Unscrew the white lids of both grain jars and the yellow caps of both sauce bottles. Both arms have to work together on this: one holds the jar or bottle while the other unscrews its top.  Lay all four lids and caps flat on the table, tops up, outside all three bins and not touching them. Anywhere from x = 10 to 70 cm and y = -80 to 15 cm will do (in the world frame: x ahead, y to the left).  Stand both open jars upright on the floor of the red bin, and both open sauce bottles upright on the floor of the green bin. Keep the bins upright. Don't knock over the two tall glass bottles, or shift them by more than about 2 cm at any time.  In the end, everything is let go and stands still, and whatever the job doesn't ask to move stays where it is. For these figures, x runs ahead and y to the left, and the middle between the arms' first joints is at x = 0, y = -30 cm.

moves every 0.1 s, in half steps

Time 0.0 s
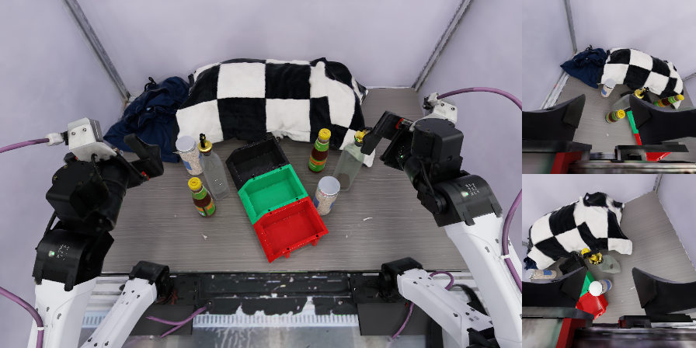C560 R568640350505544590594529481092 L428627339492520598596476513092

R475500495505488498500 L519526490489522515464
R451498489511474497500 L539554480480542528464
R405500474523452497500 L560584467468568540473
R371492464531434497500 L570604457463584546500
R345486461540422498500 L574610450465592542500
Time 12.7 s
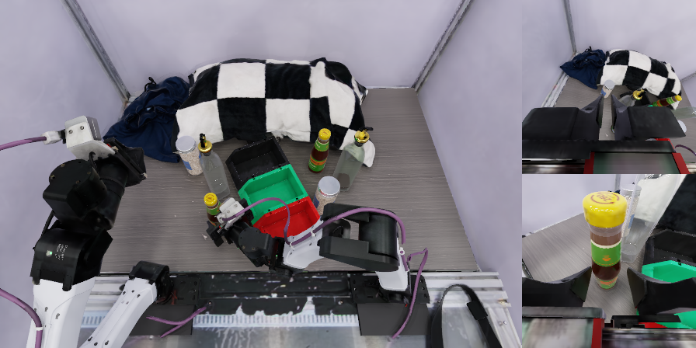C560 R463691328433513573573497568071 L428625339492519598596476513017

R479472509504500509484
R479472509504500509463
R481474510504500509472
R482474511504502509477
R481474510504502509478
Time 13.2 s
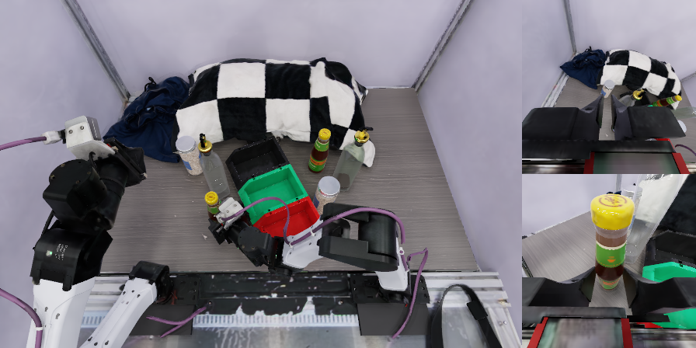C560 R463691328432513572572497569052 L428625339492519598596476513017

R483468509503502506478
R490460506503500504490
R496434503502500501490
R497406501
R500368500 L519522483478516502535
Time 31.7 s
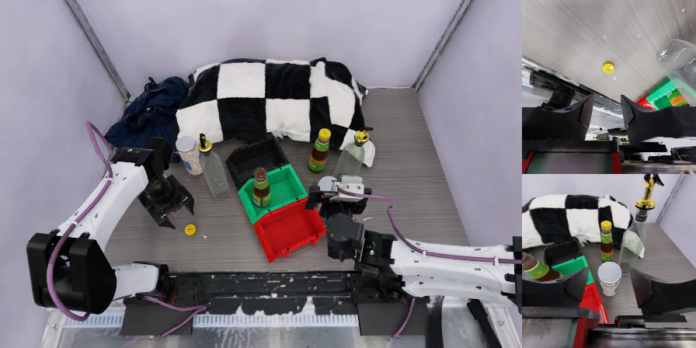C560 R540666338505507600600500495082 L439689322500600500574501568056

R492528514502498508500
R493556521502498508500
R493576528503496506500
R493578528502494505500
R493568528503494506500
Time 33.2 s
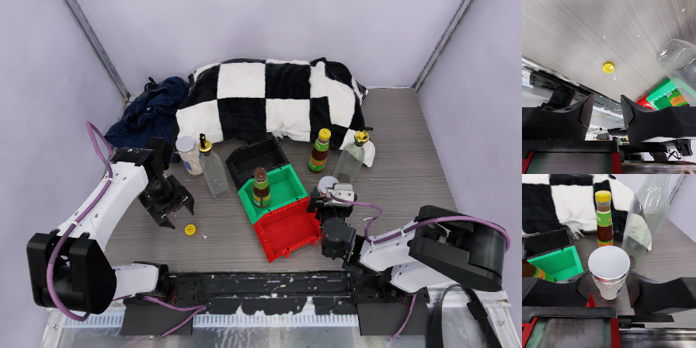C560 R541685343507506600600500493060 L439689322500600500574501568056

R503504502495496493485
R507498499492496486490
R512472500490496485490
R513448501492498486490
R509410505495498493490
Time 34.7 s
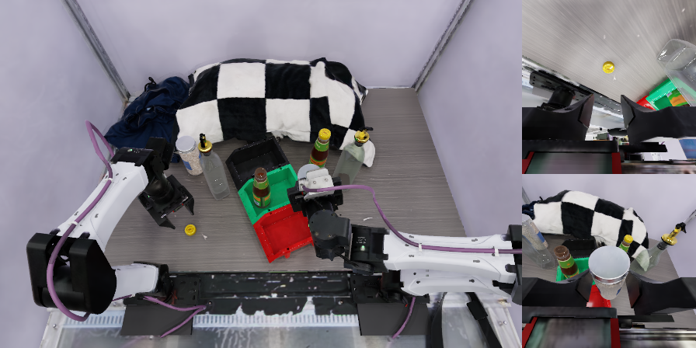C560 R522656334486509599596478516060 L439689323500600500574500568059

R363442441515486502490 L501448498502498485517
R360446446515490506490 L502396505516504475513
R357450449513492510490 L501358503527514469500
R353460463512492511490 L509332496541534472500
R352468474511492513490 L518322489548550476500
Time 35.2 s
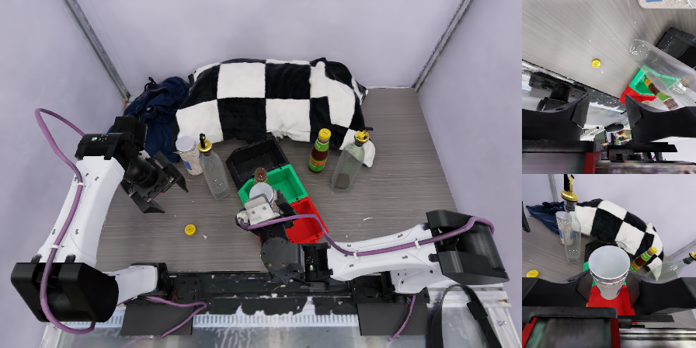C560 R495658325475504597591466525060 L438666329512597520574478563073

R353480493514492512490 L536352472542572487500
R354490507515490511490 L547380465535584495500
R372496515517490507490 L566416457524594502500
R390496520515488506490 L581434454515598506500
R419482521514490508490 L587462460503578506500
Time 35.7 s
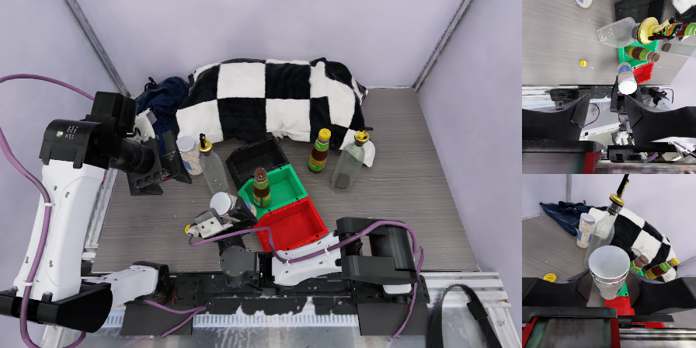C560 R472668325471500596587457526060 L449643326527591532593467514073

R442472522510492510490 L585486468494554506500
R461460517508494514490 L564504472491530504500
R470454508505494516490 L542508478494514503500
R473454503505494516490 L519504487
R475454504505494516490 L506502494
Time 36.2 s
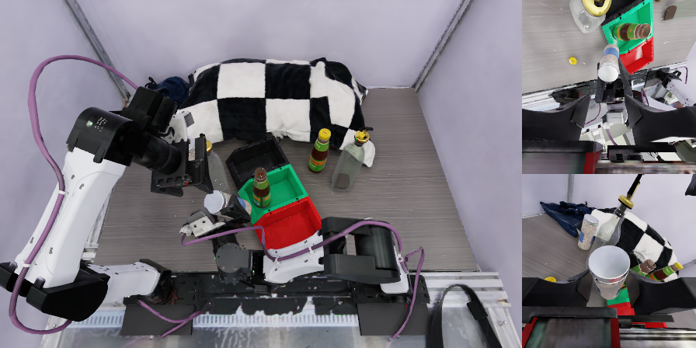C560 R469669327471498596586455525060 L460643322532592523595468496073

R476456502505494516490
R476458502503494515490
R478462502503494515490
R486476501501496510490
R495488502
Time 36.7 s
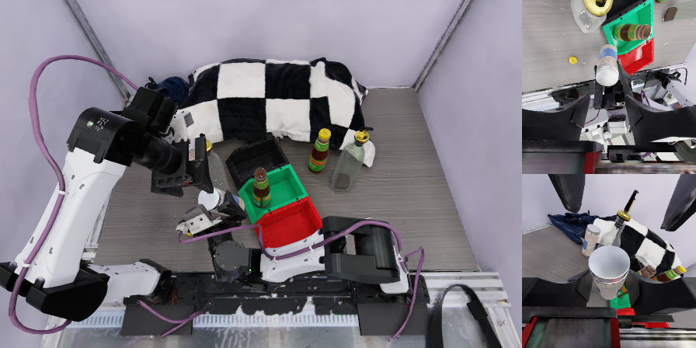C560 R466664328469495595588461527060 L460643322531592523595469497073

R499496502
hold
hold
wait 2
L506520506506512501500
L513540514512522502500
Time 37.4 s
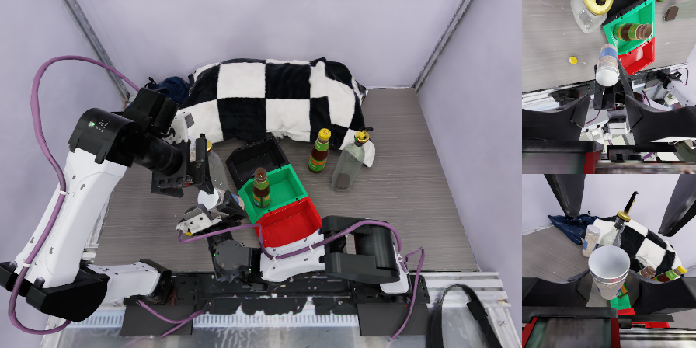C560 R466664328468494595588461527060 L460645322530593522595470496073

L518558517517534507500
L521558523523544508500
L520544525524544507500
L518534524524542507500
L513518521519530504500
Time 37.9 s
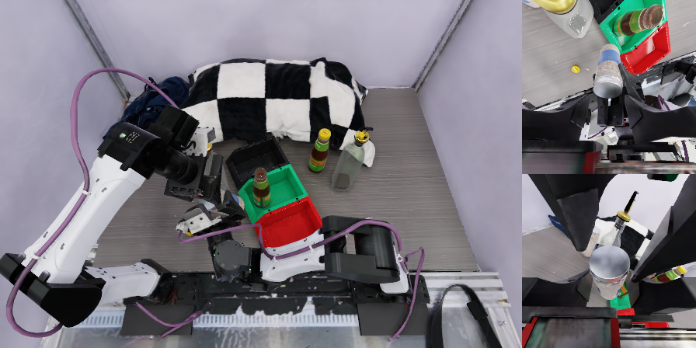C560 R466664328468495595588461527060 L463655322530593520594476474073

L510512515515522502500
L507506513511514501493
L506506510509510500493
L506502510507508499495
L502502508505506498500
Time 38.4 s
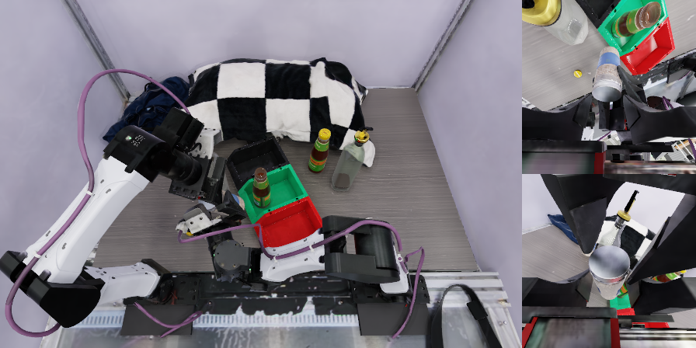C560 R466664328469495595588460527060 L464657323530593522592478468067

L502500508505506498500
L501500507505506498500
L501500507
L500500504
L501498503501500498473
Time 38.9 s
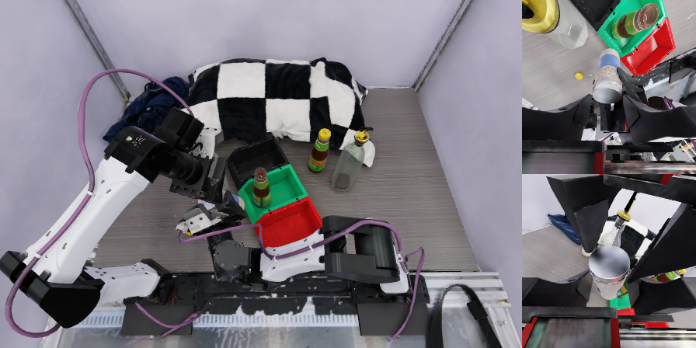C560 R466664328469495595588460527060 L464657324531592523591479465064

L500496500501500498473
L501498498498500499480
L500498500500500500484
L503498499494484494484
L504498497487468490484
L503498499476436482490
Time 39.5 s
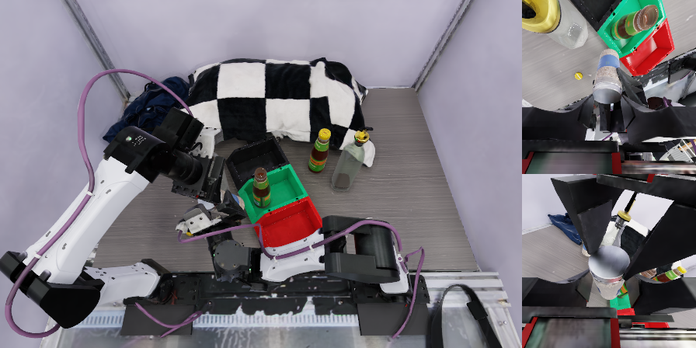C560 R466664328468495595588460527060 L464657324531592523592477468056

L503498499466406474490
L500500500457378466490
L500500500450360463490
R504498500 L500500500446352461490
R506498501 L500500500446350461490
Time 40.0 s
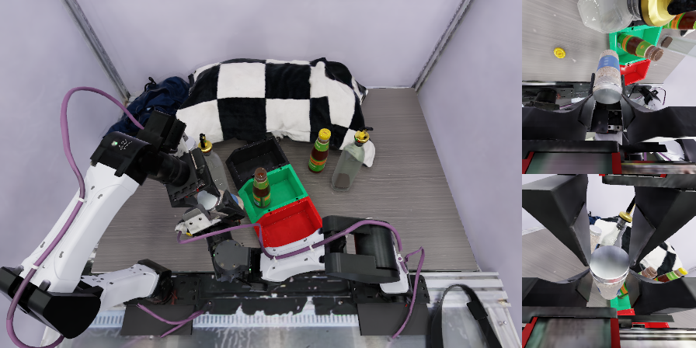C560 R465664328467495594587460528060 L463657324532592524584461538056

R504498500 L499500497449362464490
R504498500 L497502496452372466490
L497502496461400476490
L496504495469426482490
L496504495476454489490
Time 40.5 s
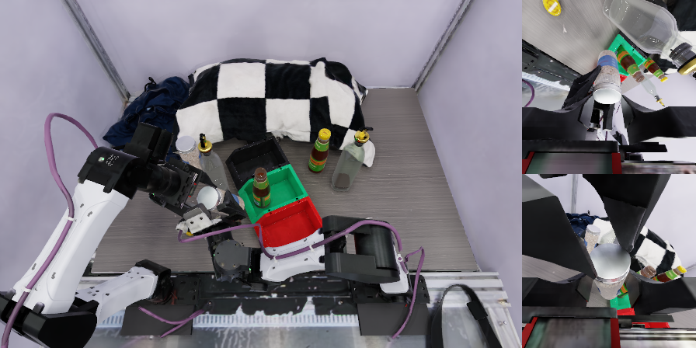C560 R466664328469495595588461527060 L463656324532591525540463584056

L494504494482472495490
L490496490487484499490
L487488486488490500490
L485478487492494502490
L480468486492496502490
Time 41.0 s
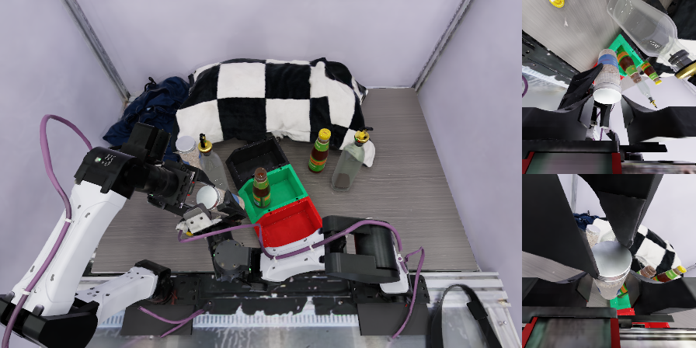C560 R466664328469495595588461527060 L462655323532591525533464587056

L481472494495500504490
L485478498495502504490
L490492497494504503490
L493500496491502504490
L494502494492502502490
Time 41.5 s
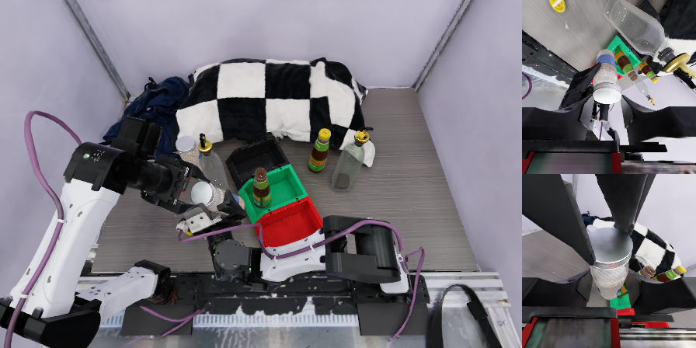C560 R466664328469495595588461527060 L460651324532591527534463586056

L497500494492500502490
L498500495493500501490
L498500495491500500490
L498500495493500501490
L500500496
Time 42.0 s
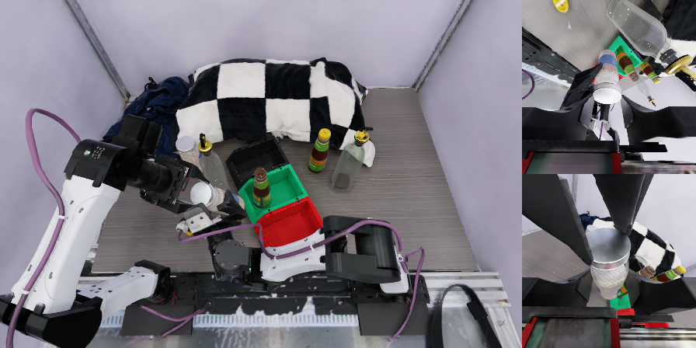C560 R466664328469495595588461527060 L460651323531592524535466587056

L500500496
hold
hold
hold
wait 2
R518498492497494498490 L487486507
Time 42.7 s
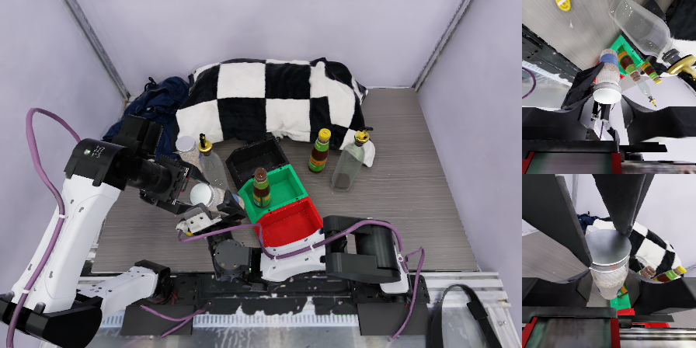C560 R466664328469495595588461527060 L460651323531592523535467588056

R536494486490486497490 L474474513503500502490
R566484477485480498490 L441472527508490507490
R584476474480478503490 L419480534511484513490
R591476473478478506490 L406514536505486519490
R591490473476478505490 L408542537500492525490
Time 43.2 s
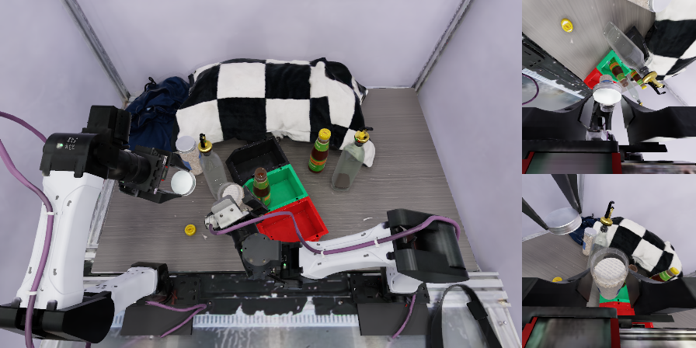C560 R480653325458499591586468540060 L448647329525592531527463589056

R589508472474478501490 L414596539488508534490
R588518474474478501490 L415638541477518540490
R590522475472480505490 L419670542472528542490
R591522478472482509490 L421678547475532541490
R587532480472486514490 L429678545482532536490
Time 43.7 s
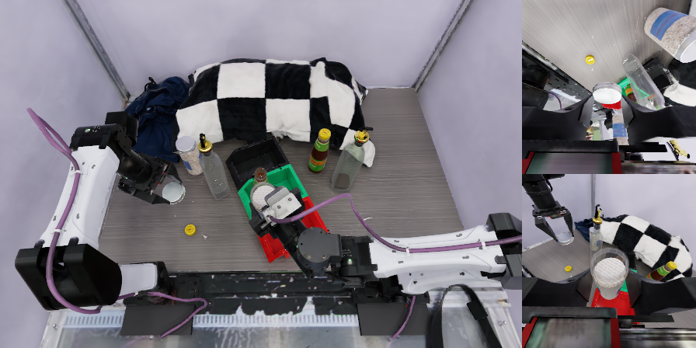C560 R496646320445504583582482555060 L436669334513598512539484591056

R581540486473488519490 L433678545487532532490
R559562497478494515490 L445670536492524526490
R536578502482498511490 L456662530498518520490
R510584506487502502490 L470630517503510515490
R496582507491504500490 L478602511505504512490
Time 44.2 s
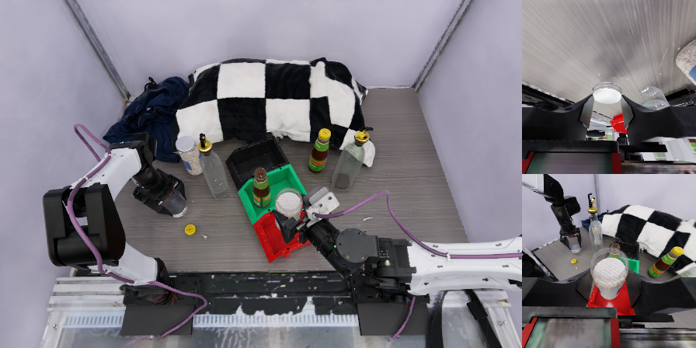C560 R508651317438506579579498562060 L430701337504600498553499585056

R491564508494506503490 L482568508506500510490
R489554512496508507490 L485550503502500508490
R490548513498508508490 L485534498501500507490
R492546514498508508490 L487524495498500508490
R491548516499508511490 L487518490498498508490
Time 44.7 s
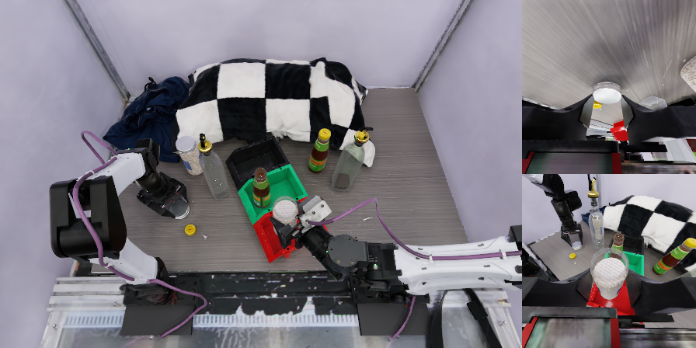C560 R507662317437508578578497563060 L429708339504600501554498584056

R488552516498508512490 L488516489498498508490
R488572516498508512490 L489516487496498507490
R488584516499508511490 L487514486496498507490
R491584516499508511490 L490512490496498507490
R494576515499508511490 L492508493
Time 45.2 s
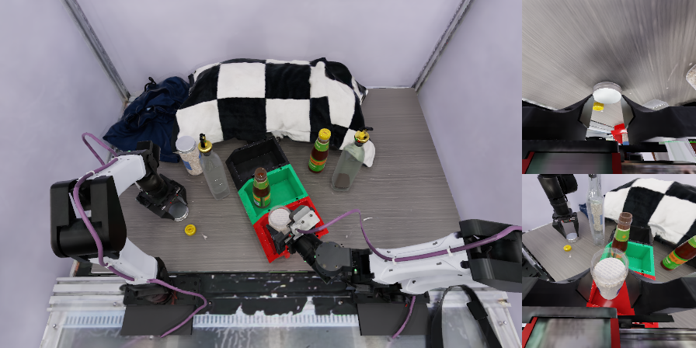C560 R504678318438511577578495563060 L428710337501600500554500584056

R498552515499508511490 L495504497
R503534515499508511490
R507516513499508511490
R509508512500508509490
R512510511499508506490
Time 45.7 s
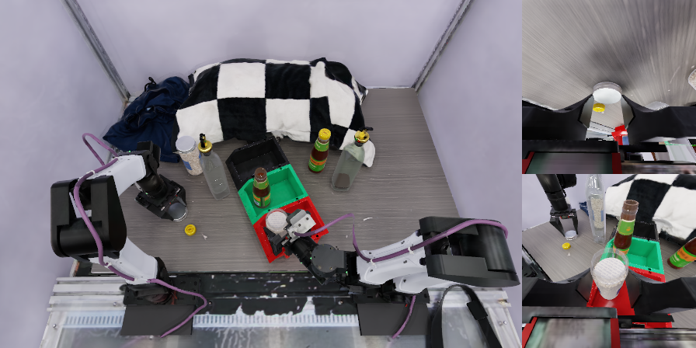C560 R502682319437509577577498563060 L427710337500600499554501584056

R515514511498508503490
R515518511499508502490
R517520510498508499490
R516518509498508499490
R511508509499508502490
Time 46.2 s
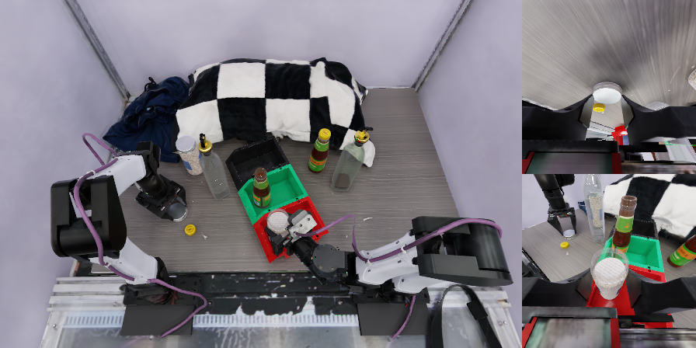C560 R504684319438509578578498562060 L427710337500600499554501584056

R508500507499506502490
R504500505
R503500502
hold
hold
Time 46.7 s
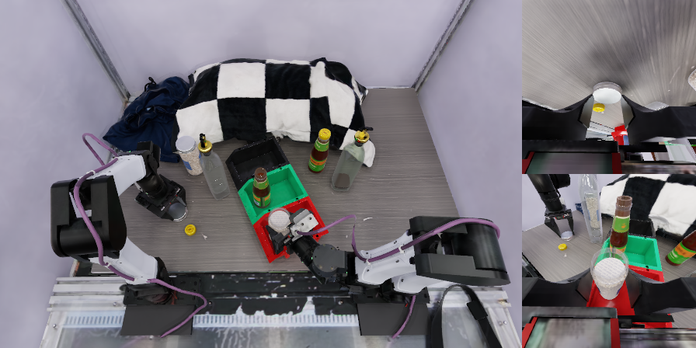C560 R504684320440508580580499560060 L427710337500600499553501585056

hold
hold
R501504498
R498508499500500500490
R498510499
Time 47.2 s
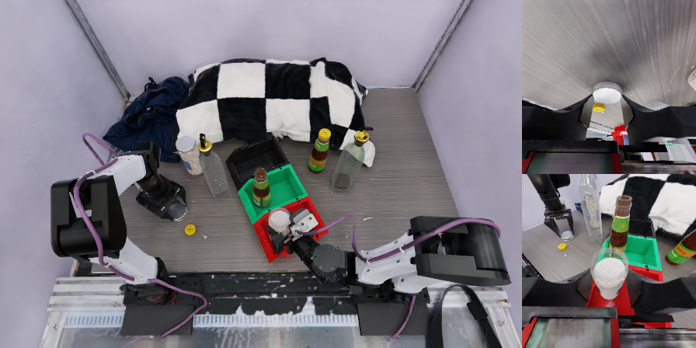C560 R504684320440508580580499560060 L427710337500600499553501585056

R498514499
R501514498
R501514498
R502514497
R499514497
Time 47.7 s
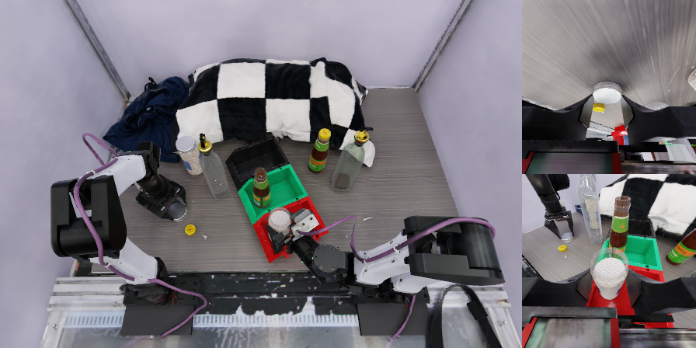C560 R504684320441507580580500560060 L427710337500600499553501585056

R499514497
R499514497
R499512497
R500514496499498493490
R500512496499498493490
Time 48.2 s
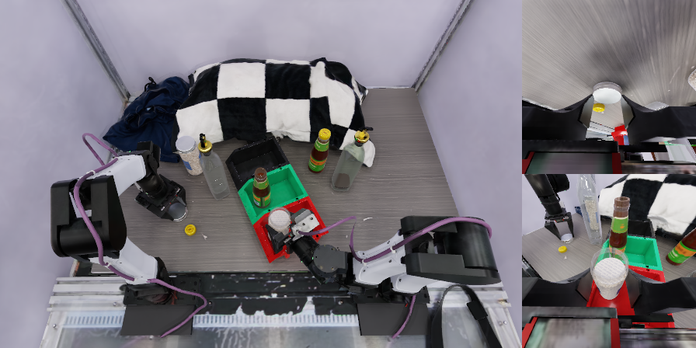C560 R504684320441506580581501559060 L427710337500600499553501585056

R500512496499498493490
R502512497499498493490
R502512497499498493490
R501512498499498493490
R501512498499498493490
R501512498499498493490
R502512497499498493490
R503512499499498493490
R503512499499500493490
R503512499499500493490
R502510497
R503510499
R504508500
R503508499500500496516 L500500500500500500527
R503510499500500496516 L500502500500500500527
R504510500498500495514 L500500500500500500524
R498488503 L500498500
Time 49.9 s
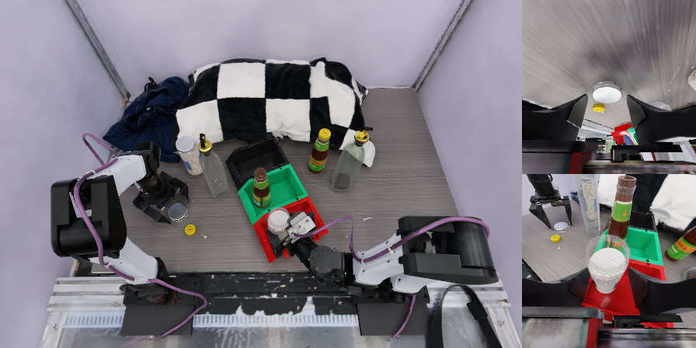C560 R506690320441513580580494560074 L427710337500600499553501585082

R505470496501504510500 L501486494498500499500
R512462486501504510500 L501476489496500500500
R525450473502504508500 L502446488496500500500
R537442463502508508500 L501416487494500499500
R544438458502510508500 L501386494
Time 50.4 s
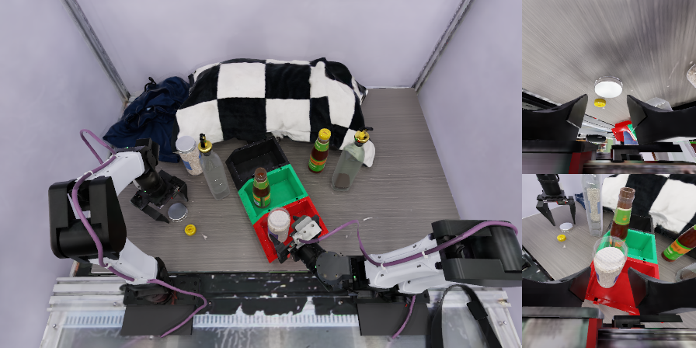C560 R508684315439512578578493562074 L427705337500600497553502585082

R549440459502512505500 L501370494500500500500
R553442470498516512500 L500392491500500500500
R551436483495520518500 L502416488500500500500
R548426516490534529500 L504452481
R544414541487546536500 L504470481
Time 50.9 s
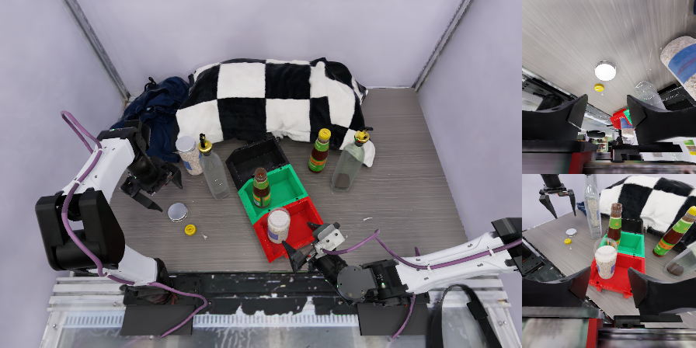C560 R516675309442510581581499559074 L427691339500600500553501585082

R545408583489568531500 L503478486
R550410615493584524500 L503478490
R555422643497598510500 L501478494
R553438650500598500500 L503478495
R551450650502596497500 L502480497
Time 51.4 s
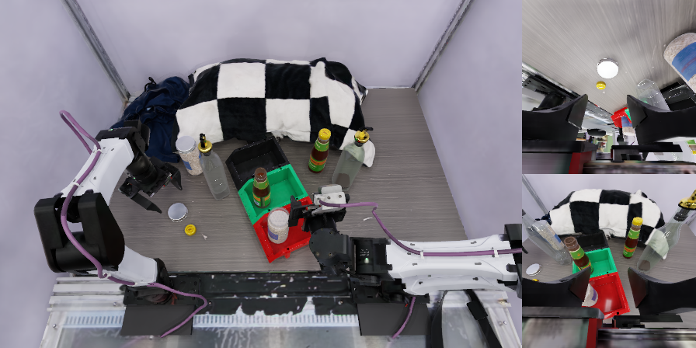C560 R524664329483511598599502517074 L427690338500600498553502585082

R551452650504592497500 L501488498
R550446652509586505500 L501496498
R548448656512584507500
R545468647515572511500
R541482638516564512500
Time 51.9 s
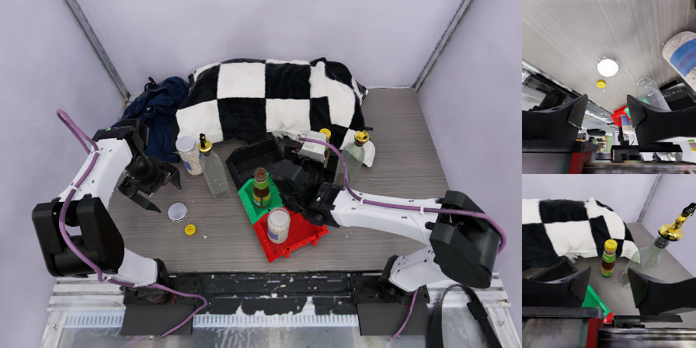C560 R532662359536512593593491465074 L427688337500600500553501585082

R535502605518546513500
R525508578521534516500
R516508546521520516500
R510500526520514514500
R509488517516512512500
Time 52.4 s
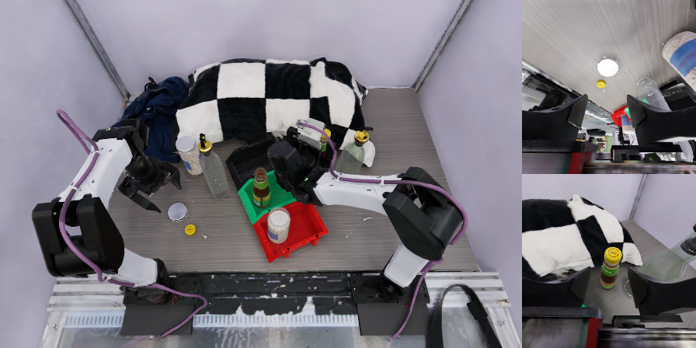C560 R536670373551511585586493450074 L427688337500600500553501585082

R511486509514510508500
R512484507512510507500
R512484507512510507500
R513486505510510506500
R513486505509510505500
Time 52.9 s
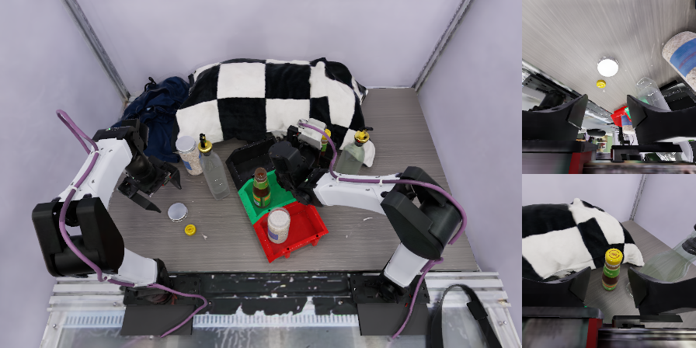C560 R536669374551509585586496449074 L427688337500600500553501585082

R512490502507510504500
R508492502505506503500
R502494501503504502500
R499496502
hold
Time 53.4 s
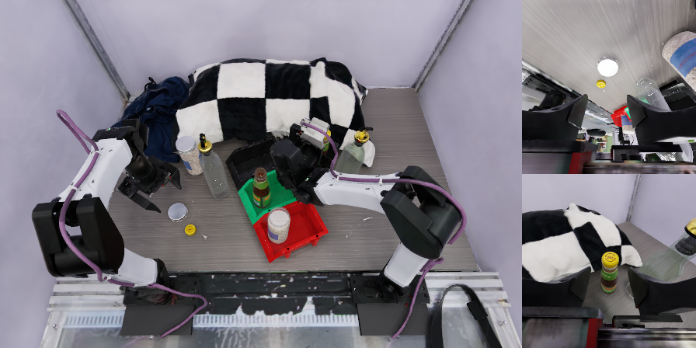C560 R538668374555508583584498445074 L427688337500600500553501585082

hold
R497498501
R497498501
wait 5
R497496501
R496496503
